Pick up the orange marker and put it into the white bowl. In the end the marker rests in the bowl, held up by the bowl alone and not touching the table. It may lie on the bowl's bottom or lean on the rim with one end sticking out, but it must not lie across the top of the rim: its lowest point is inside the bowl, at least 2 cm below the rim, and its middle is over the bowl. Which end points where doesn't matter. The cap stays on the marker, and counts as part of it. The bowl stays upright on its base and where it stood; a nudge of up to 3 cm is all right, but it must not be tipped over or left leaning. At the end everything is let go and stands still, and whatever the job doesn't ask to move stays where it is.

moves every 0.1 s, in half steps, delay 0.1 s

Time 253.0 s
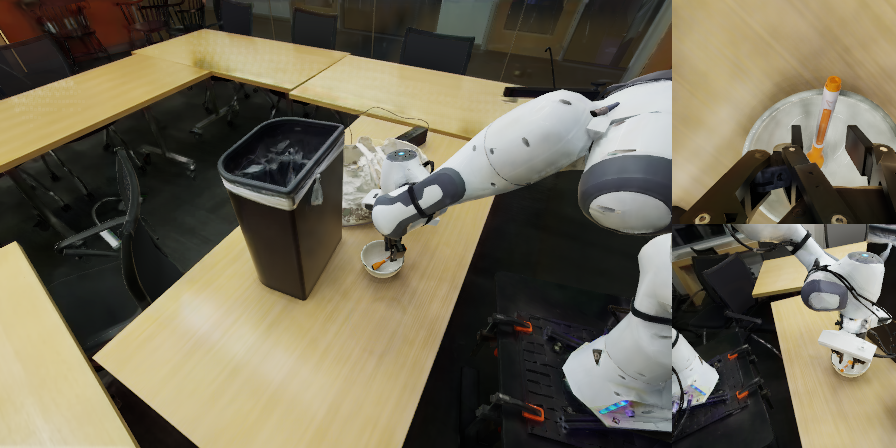C545 R544695410504600501523500403037e598557334

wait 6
R500476500
R500450500
R500412500500500500517
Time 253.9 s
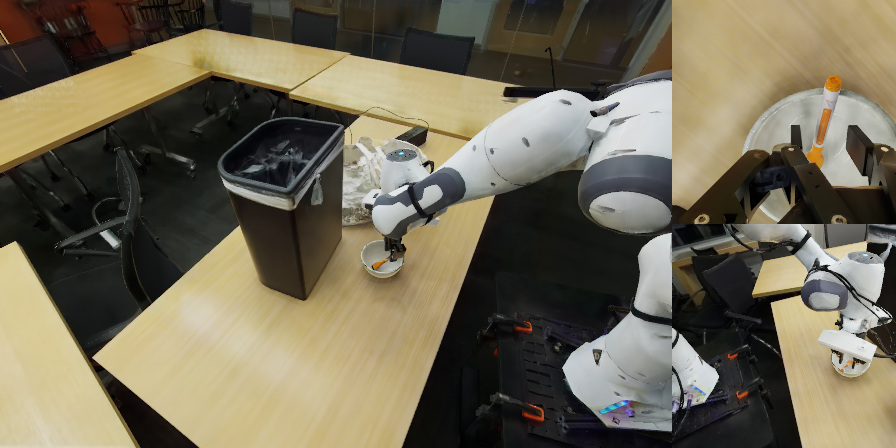C545 R543694410503600501523500403037e598557334

R503376495500500500517
R507362489497502500540
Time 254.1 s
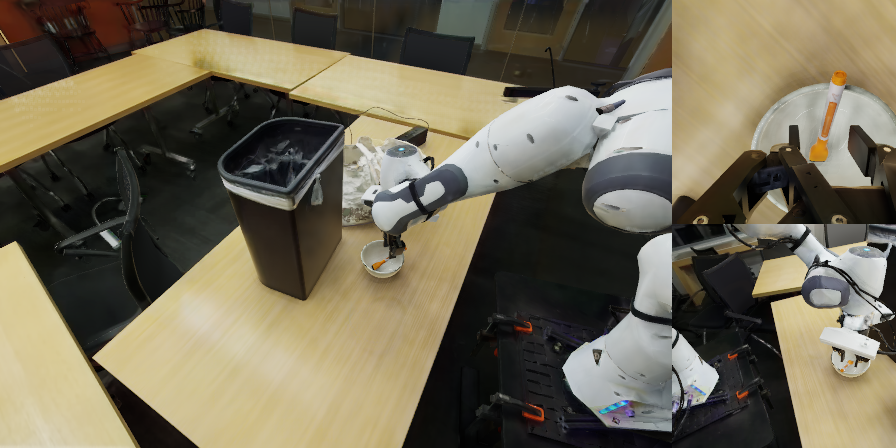C545 R543688412503600503524502403048e600555333

R508360482496502498537
R513400481496504498529
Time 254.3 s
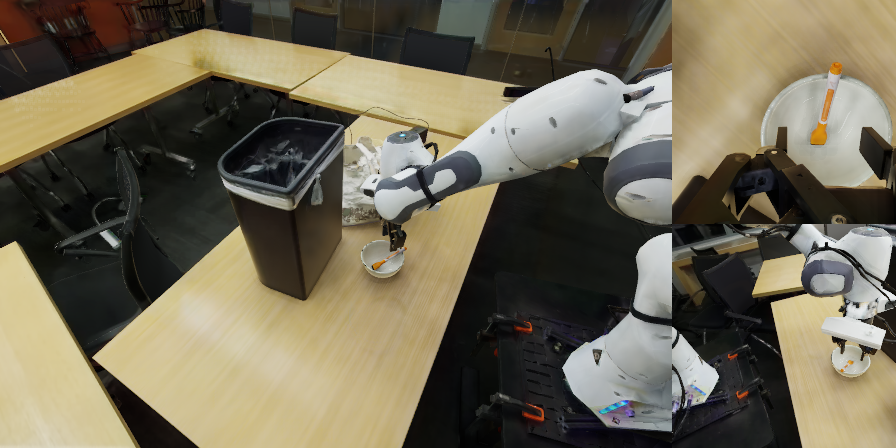C545 R542678412502600502525502403065e605551332

R516440481497504497520
R518472484498504494512
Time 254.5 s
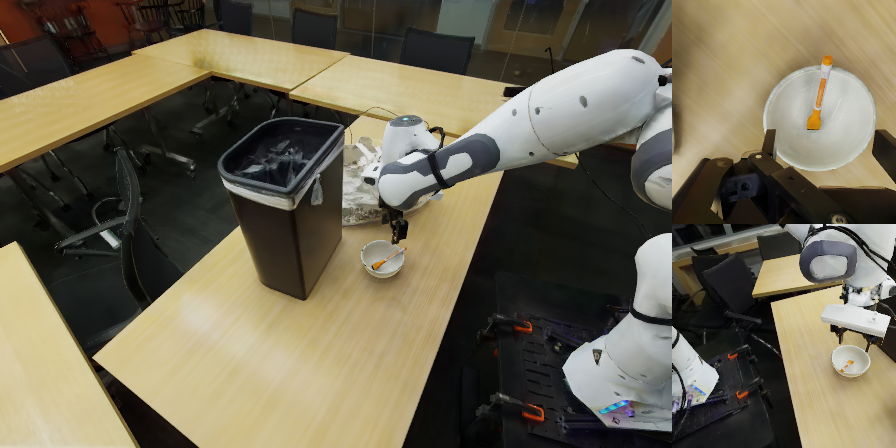C545 R541672412500600502525502403081e609548332

R520492486499504493500
R520498486499504493500
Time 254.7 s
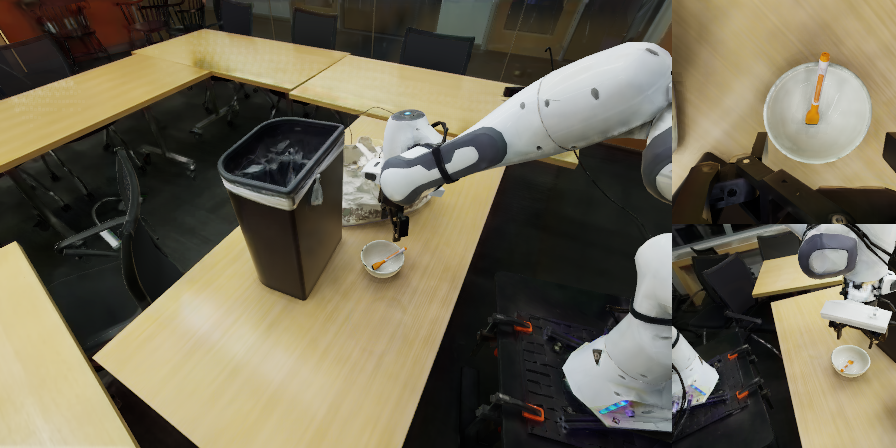C545 R541671411500600501525501403085e610548332

R518496487499504493500
R515494490499504496500
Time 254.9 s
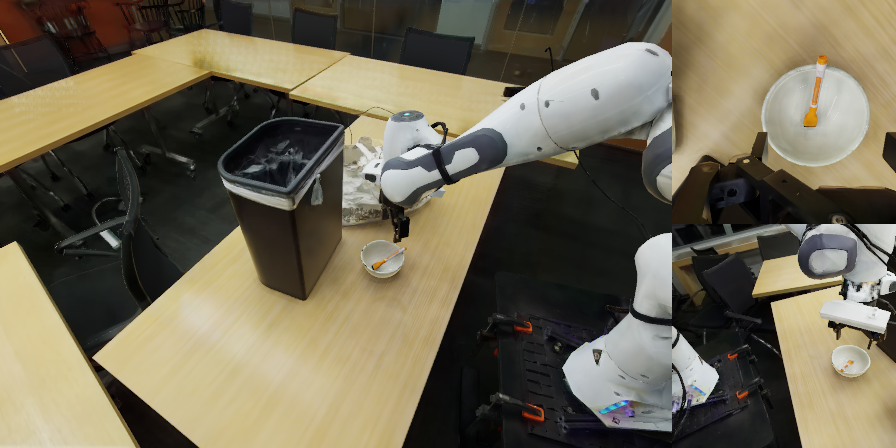C545 R542672411502600502524501403085e610548332

R510492494
R506492495
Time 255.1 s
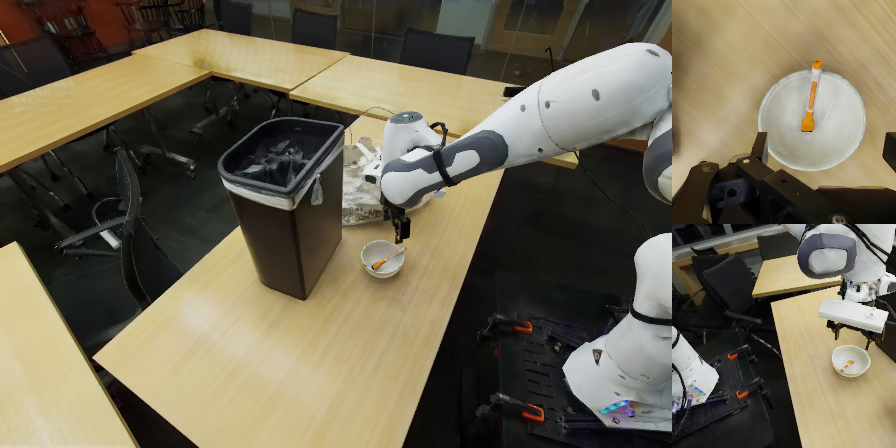C545 R543672410504600502523501403085e610548331

R505494496
R500496497
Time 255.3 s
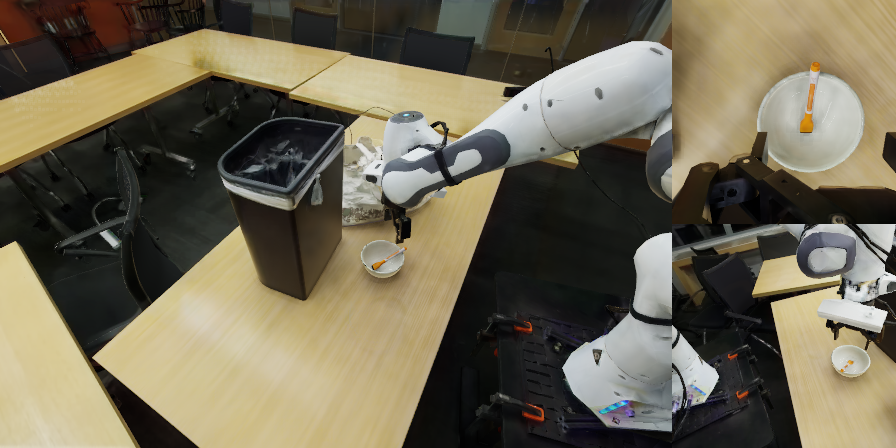C545 R544671410503600501523500403085e611547331

hold
hold
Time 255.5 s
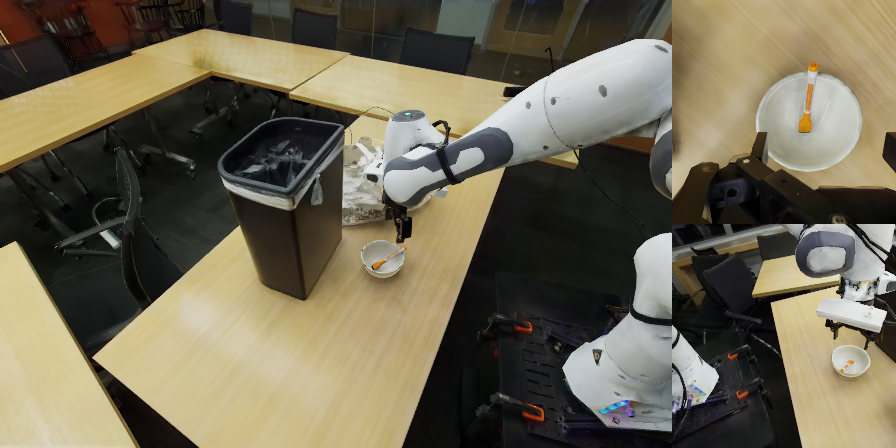C545 R544671410503600501523500403085e611547331

hold
hold
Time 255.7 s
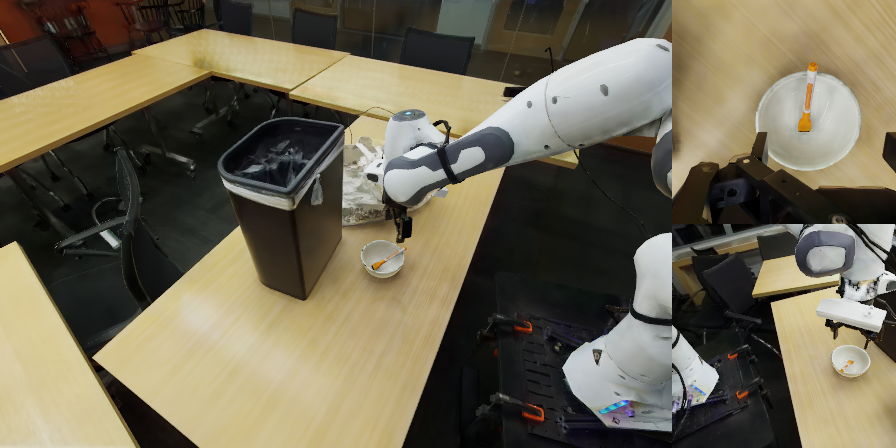C545 R544671410503600501523500403085e611547331

hold
hold
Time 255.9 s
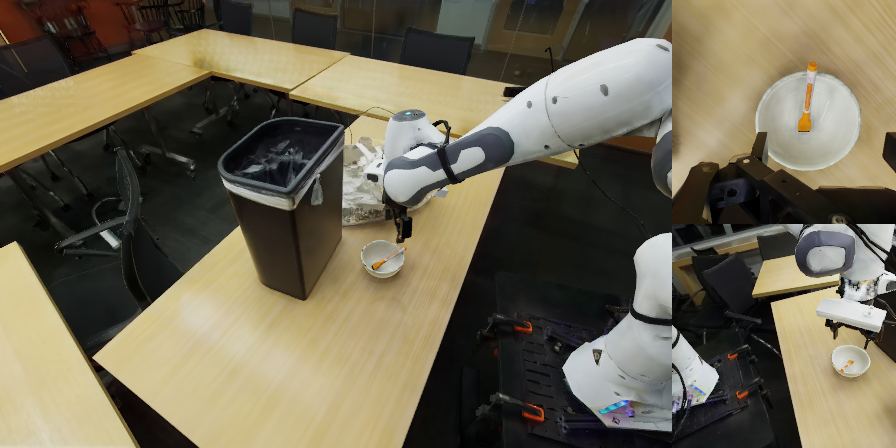C545 R544671410503600501523500403085e611547331

hold
hold
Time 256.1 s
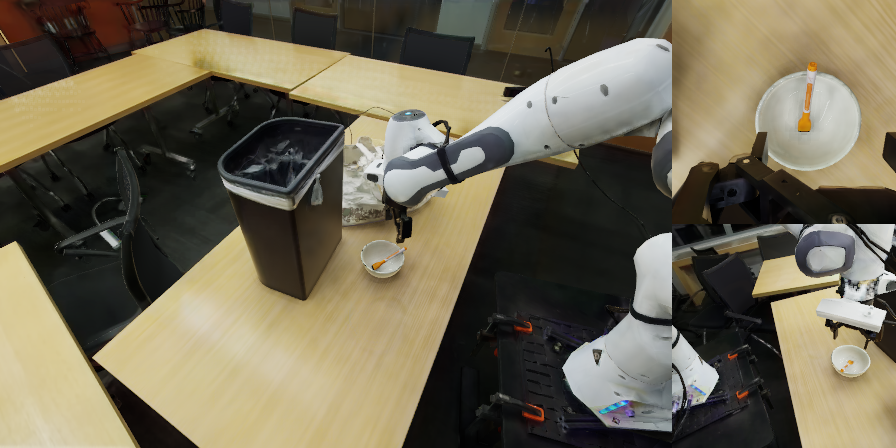C545 R544671410503600501523500403085e611547331

hold
hold
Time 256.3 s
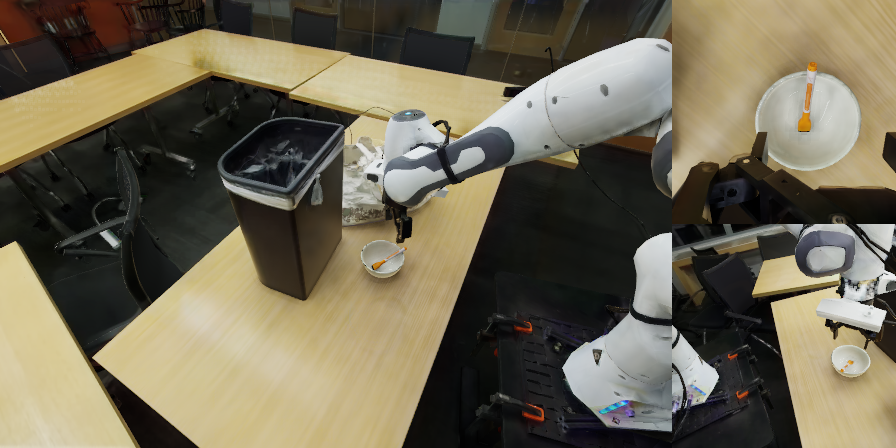C545 R544671410503600501523500403085e611547331

hold
hold
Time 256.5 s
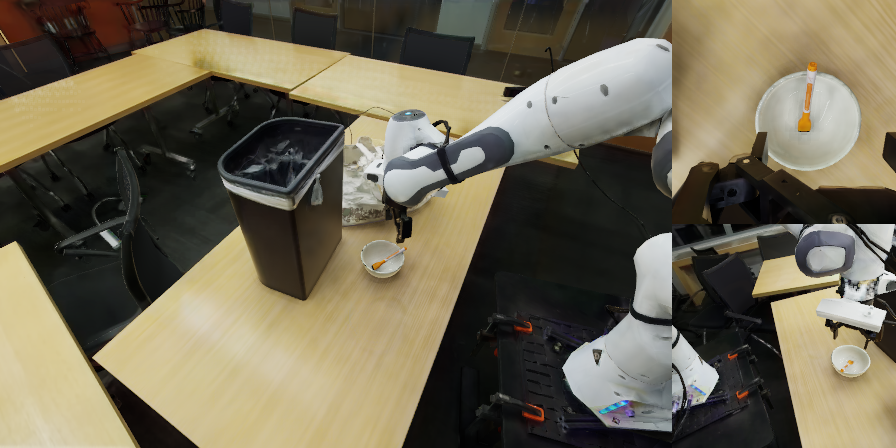C545 R544671410503600501523500403085e611547331

hold
hold
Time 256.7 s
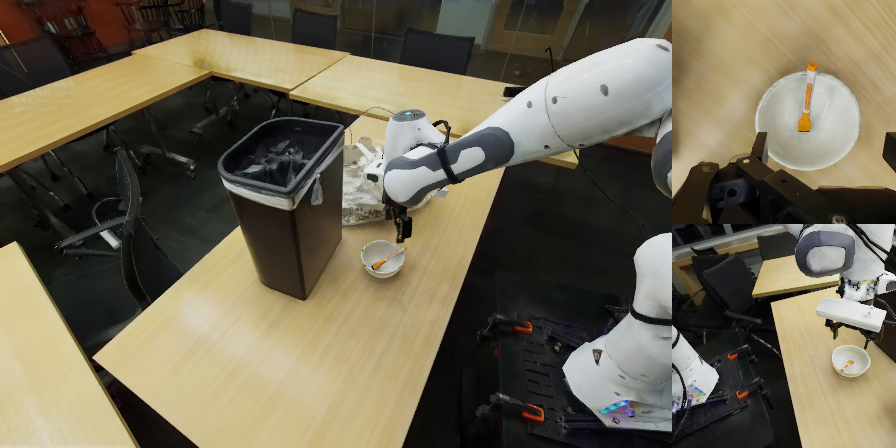C545 R544671410503600501523500403085e611547331

done
